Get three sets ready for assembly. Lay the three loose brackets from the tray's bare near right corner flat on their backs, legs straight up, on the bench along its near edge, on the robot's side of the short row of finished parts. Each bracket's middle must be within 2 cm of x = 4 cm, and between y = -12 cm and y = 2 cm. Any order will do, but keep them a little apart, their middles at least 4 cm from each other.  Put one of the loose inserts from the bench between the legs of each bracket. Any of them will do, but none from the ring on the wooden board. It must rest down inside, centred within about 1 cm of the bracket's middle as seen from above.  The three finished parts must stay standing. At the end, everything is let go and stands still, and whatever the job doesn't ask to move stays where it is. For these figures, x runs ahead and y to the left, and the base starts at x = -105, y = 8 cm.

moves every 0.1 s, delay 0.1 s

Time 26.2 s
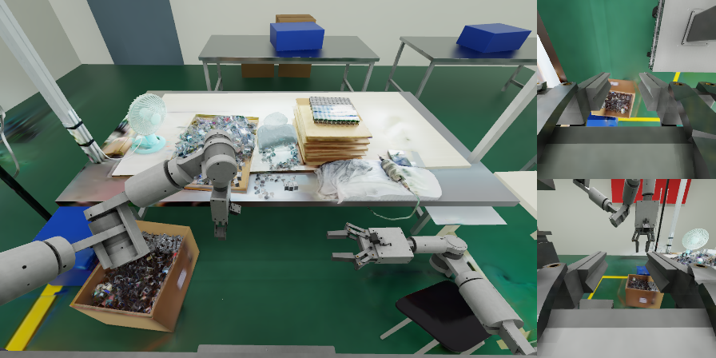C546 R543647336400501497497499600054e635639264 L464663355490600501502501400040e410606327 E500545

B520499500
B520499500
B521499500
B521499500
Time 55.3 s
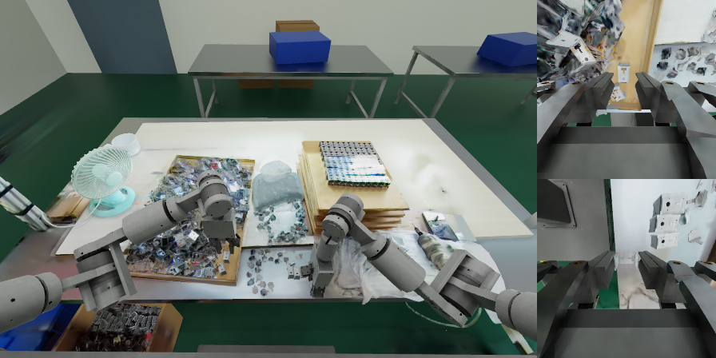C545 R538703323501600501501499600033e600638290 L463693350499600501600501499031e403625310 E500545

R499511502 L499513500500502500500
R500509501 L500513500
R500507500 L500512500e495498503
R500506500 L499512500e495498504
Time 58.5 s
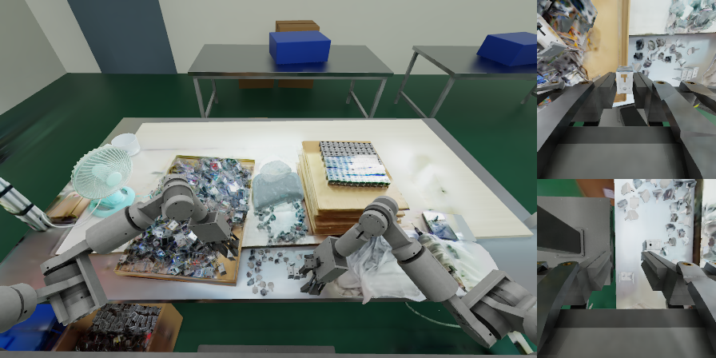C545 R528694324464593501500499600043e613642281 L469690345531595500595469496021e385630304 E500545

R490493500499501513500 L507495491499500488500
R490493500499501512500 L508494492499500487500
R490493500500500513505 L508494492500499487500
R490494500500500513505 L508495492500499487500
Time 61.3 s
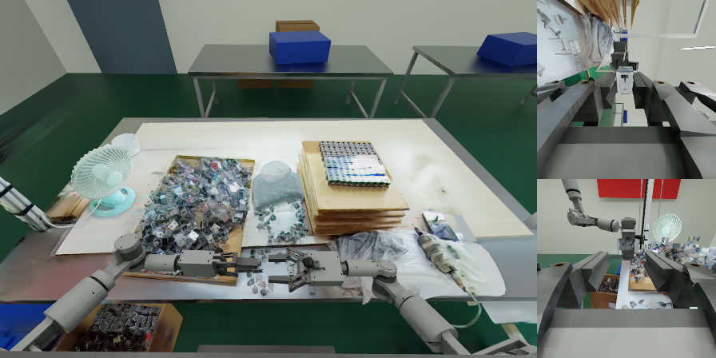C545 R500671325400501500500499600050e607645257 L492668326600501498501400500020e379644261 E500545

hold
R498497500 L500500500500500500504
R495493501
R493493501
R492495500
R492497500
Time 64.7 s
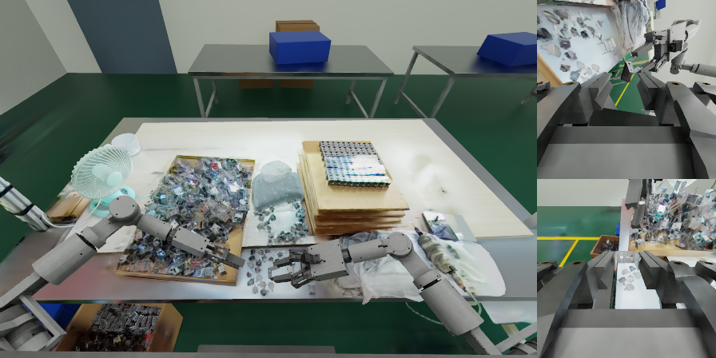C545 R507679325416555501501500600034e620644262 L479676330585548478540414467037e364635286 E500545

R510511501501500486500 L491507506510509514500
R510510500501499486500 L491508506509509514500
R510510500501499485500 L491507506509509514500
R510510500501500485500 L492507506509509514500
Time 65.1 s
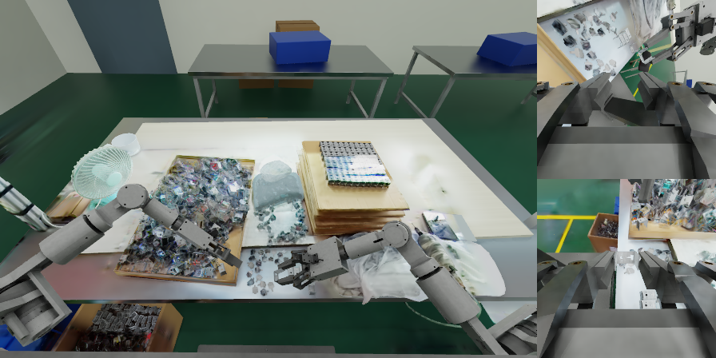C545 R511683325428569501501500600033e619644268 L475679332572565475549427453038e365631296 E500545

R510510501501500485500 L492507506509509513505
R509510500500499485500 L491507507509509513505
R509509501500499485500 L491507506509509514505
R509509501501500485500 L491507506510509514500
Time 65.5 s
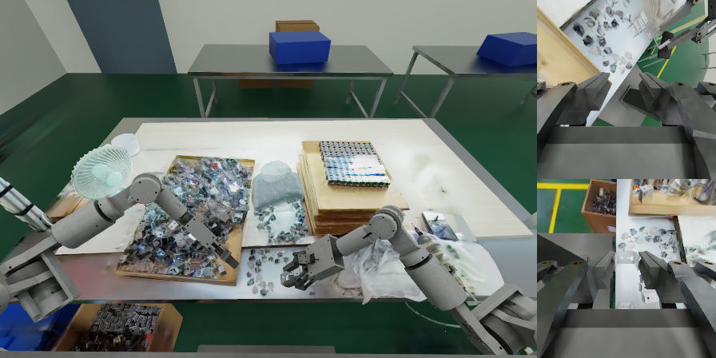C545 R516689325448585501501500600033e613642277 L471682334551583477556448435042e370625307 E500545

R509509500501500486500 L492507506509509514500
R509509500500500486500 L492507507509508514500
R510510500500500485500 L492506507509508513500
R509509500500499486500 L492506506509509513500
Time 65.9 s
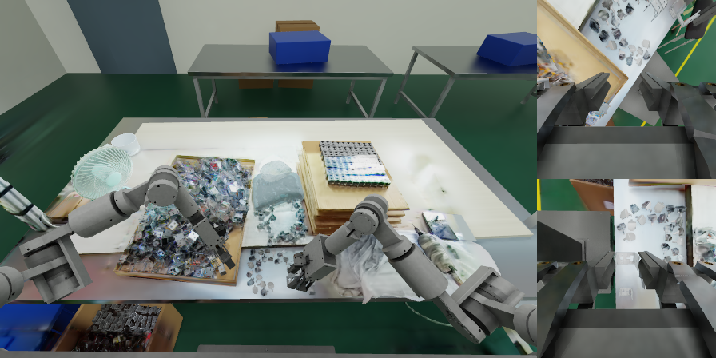C545 R520692325465594501501499600033e607641284 L467685337533593483556466424042e376622313 E500545

R504505501500499492500 L495503504505505508500
R504504501500500492500 L496503504505504507505
R507506500500500490500 L494505504506506509505
R505506500501500491500 L495504503505506509500
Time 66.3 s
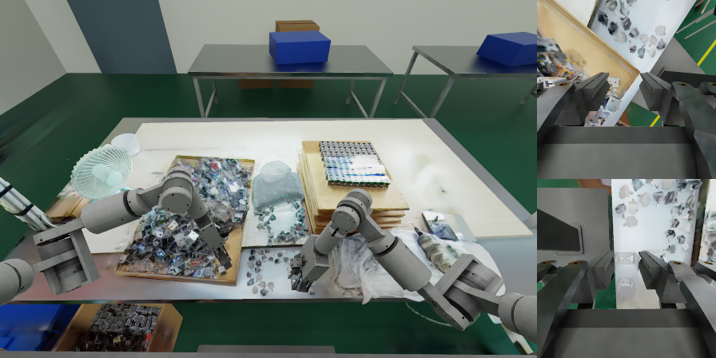C545 R523695325481598501500499600033e599638289 L465687338517598490551483416045e383619318 E500545

R505506500501500492500 L495504503505505508500
R505505499500500492500 L496504503505505508500
R504505500500500492500 L497503503505504507500
R504504500500500493500 L497503503504504506500
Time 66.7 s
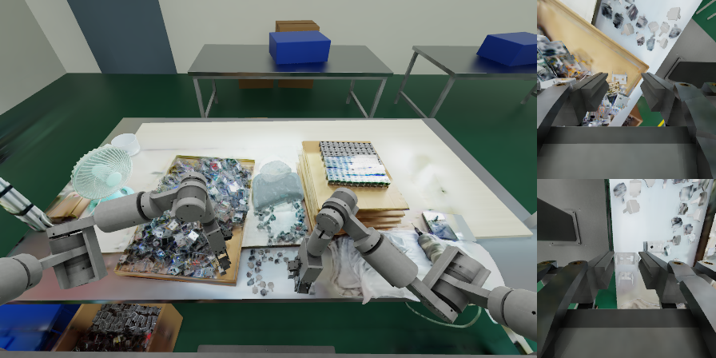C545 R525697325491600501501499600033e595637291 L463688339506600496547493412046e388617320 E500545

R503504500500500496500 L497504502503503504500
R501505500500500498500 L499504501
R501505500500500498500 L499504500501501501500
R501504500 L499503500
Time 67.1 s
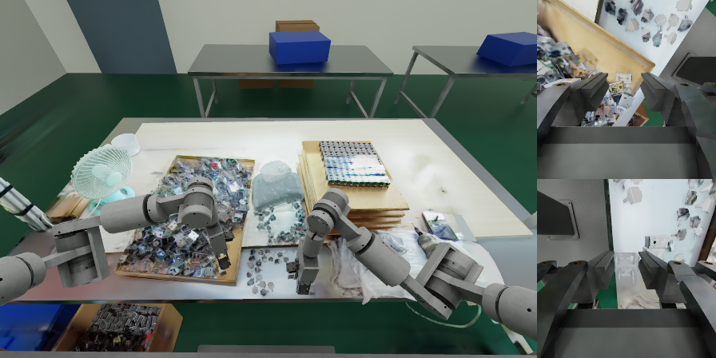C545 R526699324498600501501499600033e592636293 L462690340501600499544499410046e390617320 E500545

R501503500500500498500 L499503501501500502500
R501503500 L499503501
R501503500 L500502500
R501503500 L500502500
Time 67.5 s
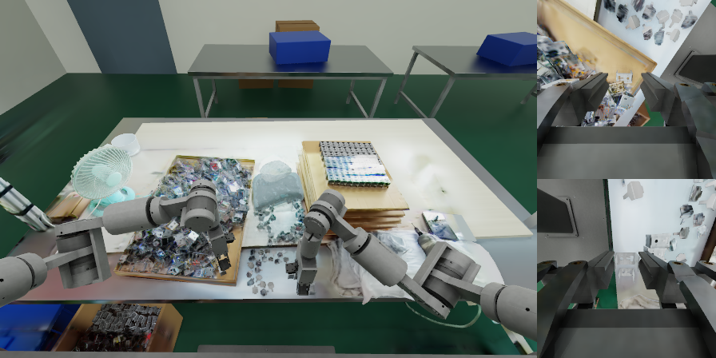C545 R527700324500600501501499600033e591636293 L462691340499600500544500410046e391617320 E500545

R500503500e501498505 L500503500
R500504500e501498505 L500504500
R500504501 L499504500
R500503500 L500504500
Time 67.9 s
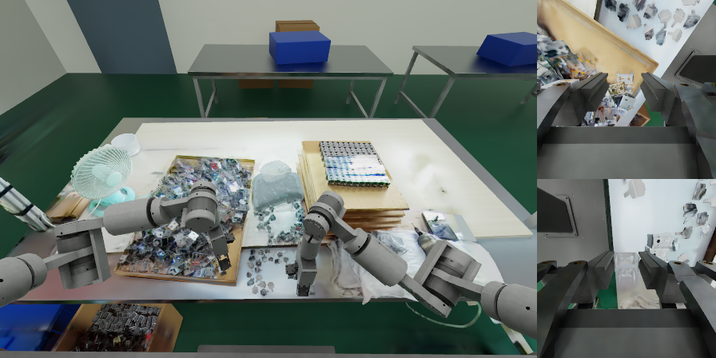C545 R527701324500600501501499600033e592636293 L462692341499600500544501410046e391617320 E500545

R500503500 L500503500
R500504500 L500503500
R500503500 L500503500
hold
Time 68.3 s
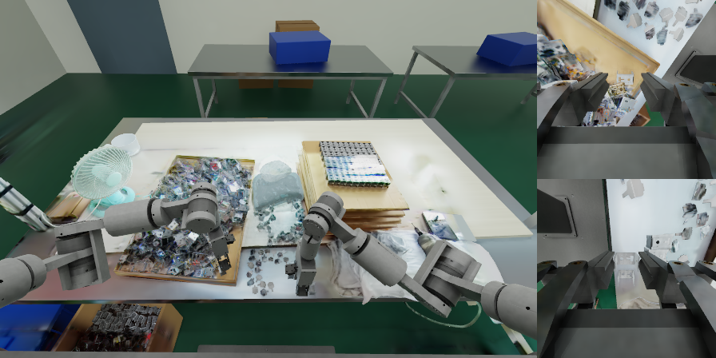C545 R526702325500600501501499600033e592636293 L462693341499600500544501410046e391617320 E500545

hold
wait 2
R498505499500500499506 L499505499500501500500
R496508499 L499510499
R497509499 L499512499500501500500
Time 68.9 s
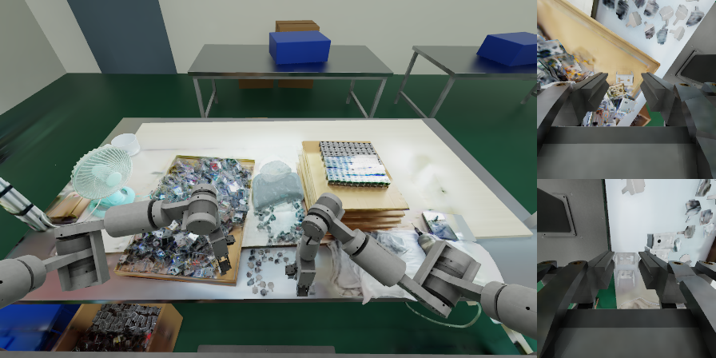C545 R526704324501600501501499600033e592636293 L462695340500600500543501410046e391618319 E500545

R499510500 L499512499
R500508500 L499512499500501500500
R500506500 L499512499
R500505500 L499512500
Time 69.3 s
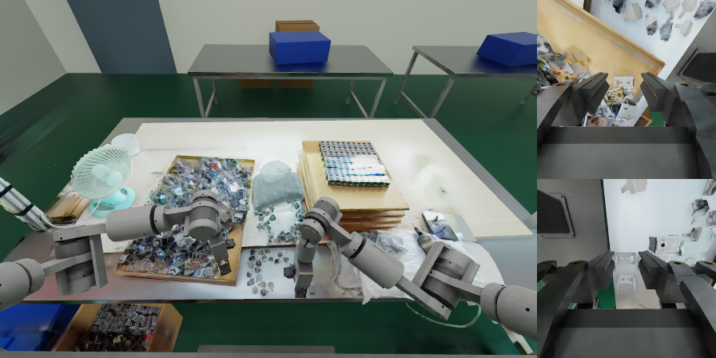C545 R526707325501600501501499600033e591636292 L461700340500600500542501409046e391619317 E500545

R500505500 L499511500
R500503500 L499511499
L500511499
R500501500500499500514 L500506500500500500495
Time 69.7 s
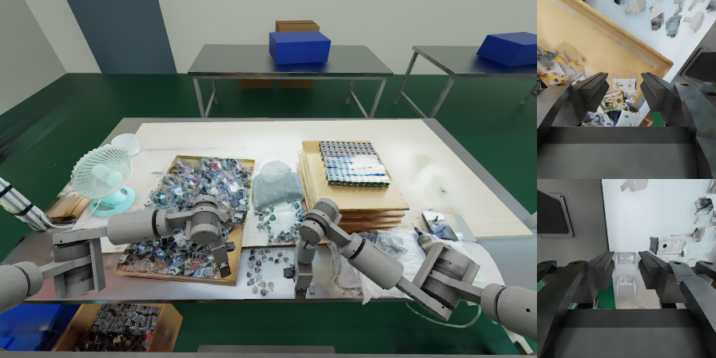C545 R526708325501600501501499600033e592636292 L461705340499600501542501409046e390620316 E500545

R499501500500499500511e503499504 L500502500500500500495
R500501500500500500508 L500501500500500500495
L500500500500500500493
L500500500500500500493
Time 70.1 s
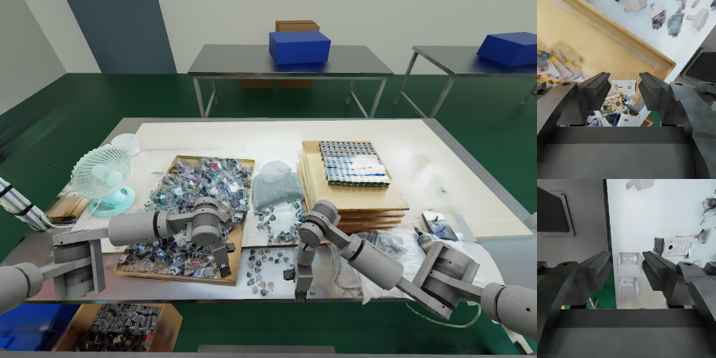C545 R526709324501600501500499600043e592636292 L461705340499600500542501409039e390621316 E500545

L500500500500500500493
L500500500500500500493
L500500500500500500495
L500500500500500500495
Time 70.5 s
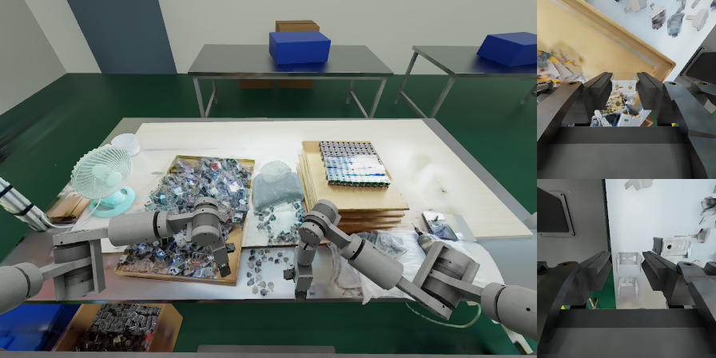C545 R526709324501600501500499600043e592636293 L461705340499600500542501409034e390621316 E500545

R500495500 L500495500500500500506
R500491500 L500490500
R500490500 L500488500
R500490500 L500487500
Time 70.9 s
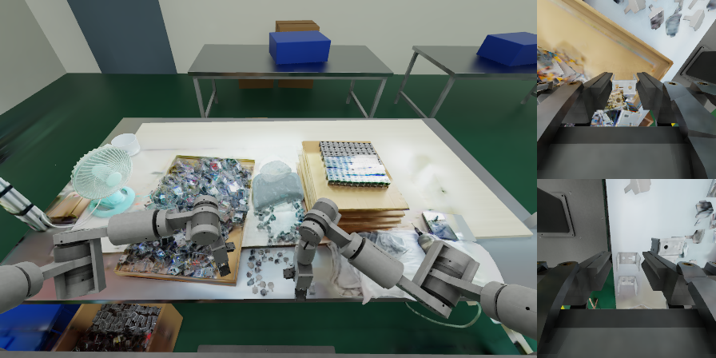C545 R526707324501600501500499600043e592636293 L461703340499600501542501409034e390620317 E500545

R499489500 L500487501
R499489500 L501487501
R498489500500500502500 L502488499500501499500
R496490501500500505500 L503488498500501498500
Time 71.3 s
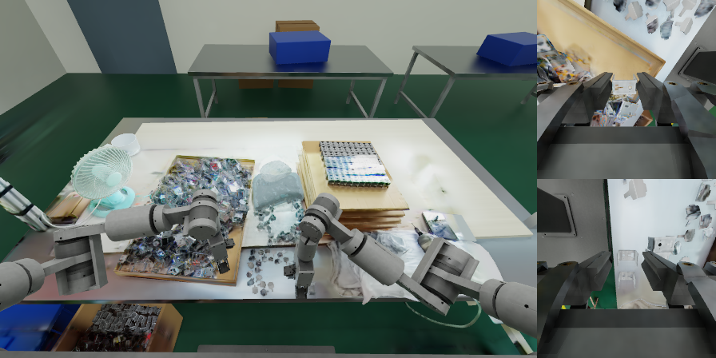C545 R525702324499600502500498600043e593636294 L461697340500600501541501409034e389619317 E500545

R495491501500500510500 L506489498502501492500
R494491500500500513500 L508490497503502487500
R494492500500500514500 L507492496503503487500
R494492500499500515500 L508493496503503487500
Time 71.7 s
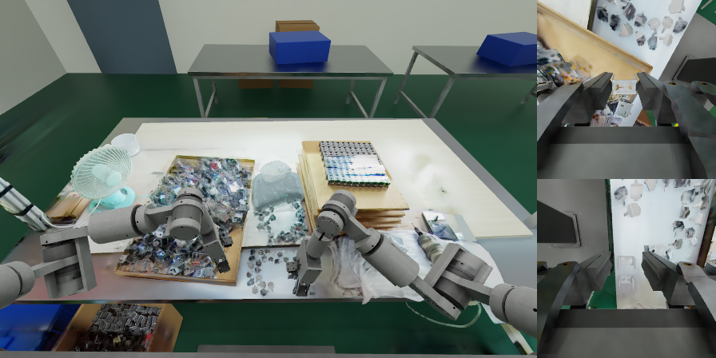C545 R522698324483598501500499600043e600638291 L465692338515599503538498407034e381621315 E500545

R494492500499500515500 L509493496503503486500
R493492500500500514500 L509493496503503486500
R493492500500501514500 L508493496502502487500
R493492500500501514500 L509493495502502487500
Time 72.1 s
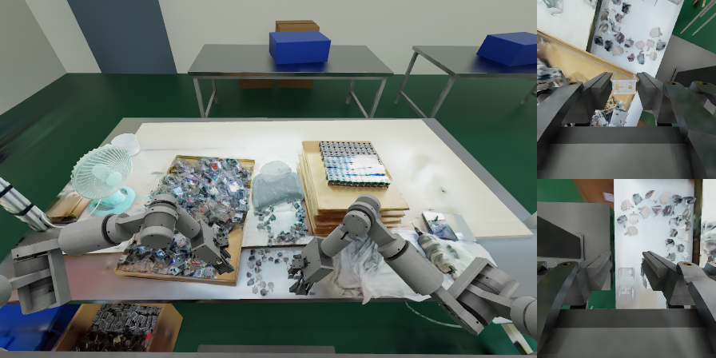C545 R519694324462592501500499600043e610640285 L469689337535594506533494406034e369624307 E500545

R493493500500500514500 L509493495503503487500e476510474
R493492500500500515500 L508493495503503486500e477510472
R494492500499500515500 L508493495502502486500
R494492500499500514500 L508493495502502487500
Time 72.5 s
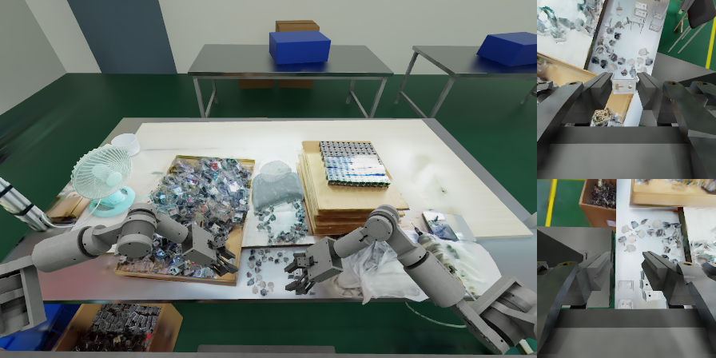C545 R515690324442582501499499600043e619642276 L473686335553584508527492404034e359627298 E500545

R493492500499501514505 L509492495503503487500
R493492500499501515505 L509493495503503486500
R493492500500500515505 L509493495502502486500
R493492500500500514500 L509492495502502487500
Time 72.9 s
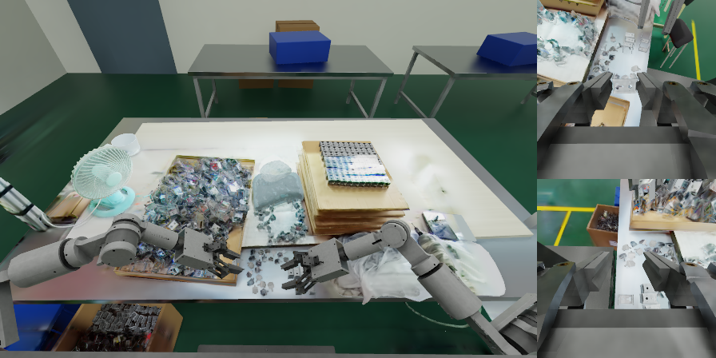C545 R512686325426567500499498600047e624643268 L478682333570571508520492402034e351627289 E500545

R493491500499501514500 L509492495502502487500
R493491500499501515500 L509492495502503486500
R493491500499500515500 L508493495502503486500
R492491500499500514500 L508492496502502487500e492499491
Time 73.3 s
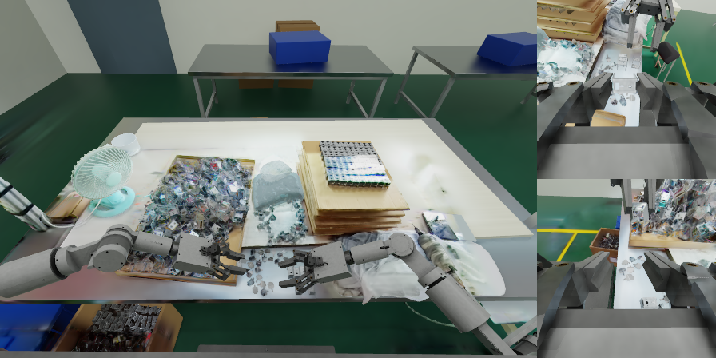C545 R509682325413550500499498600047e625644262 L482678331583555507513493401034e345627284 E500545

R492490500499501514500 L509492496502502487500e495500493
R492490500499501515500 L510491496502502486500
R492491500499500515500 L509491496501502486500
R492491500499500515500 L508491496500502486500
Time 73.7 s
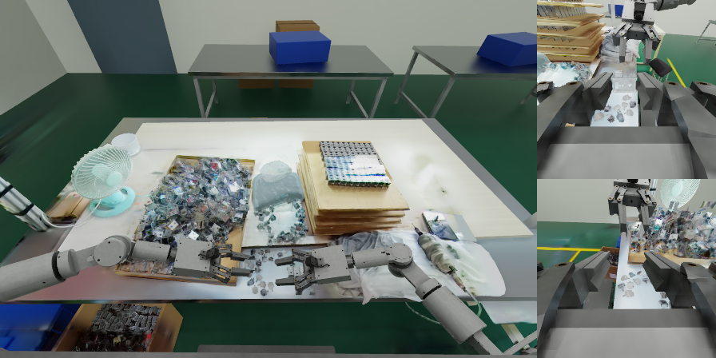C545 R505678325405530501500498600047e622644258 L486674329593537505507496400034e345628280 E500545

R492490500499500513500 L509489496500502486500
R492490500499500511500 L510488495501502485500
R492490500499500511500 L509488495501503485500
R492490500499500511500 L508488496501503486500
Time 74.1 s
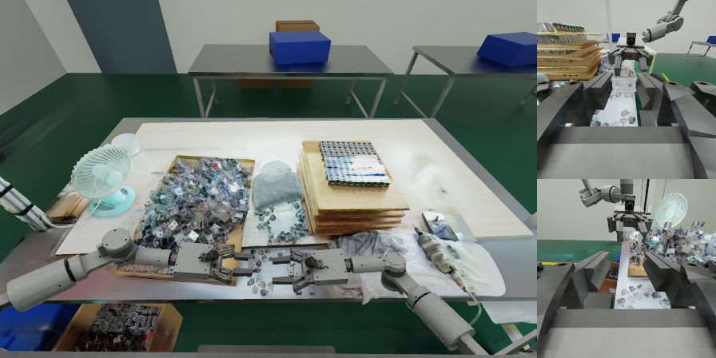C545 R503675325401515500500499600047e617645257 L489671327598520502502498400034e351633274 E500545

R493490501499500510500 L508488496501503487500
R493491501500500510500 L508488496501503487500
R495494500500500506500 L505492498501501492500
R498498500 L502497500
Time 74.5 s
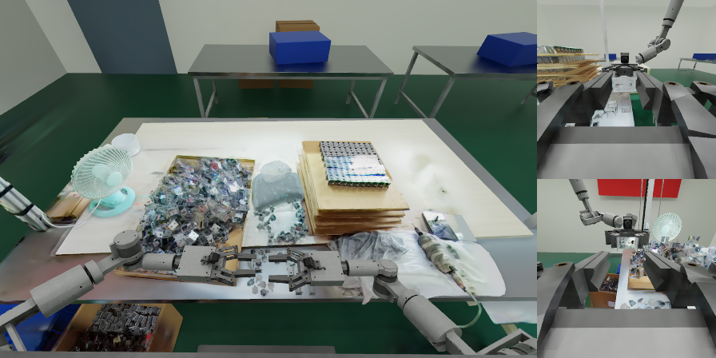C545 R500672325400502500500499600047e611645258 L492667325600502498498500400034e361638271 E500545

hold
hold
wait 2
R497496500 L500500500500500500504
R495492500
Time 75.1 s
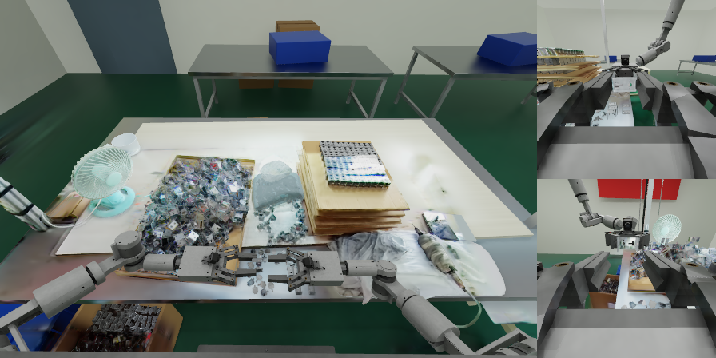C545 R500671325400501500500499600047e610645258 L492666326600501498498500400034e362639271 E500545

R494492501
R493494501
R492497500
R491498500
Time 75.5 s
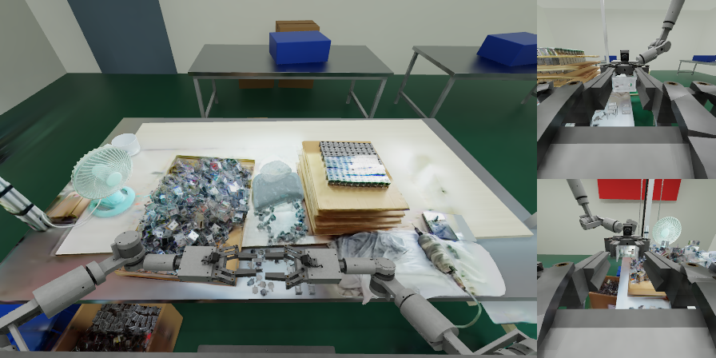C545 R497668325400500500500499600047e609645258 L492666326600501498498500400033e362639271 E500545

R491499500
R491499500
R495499500500500500494
R499500500500500500494
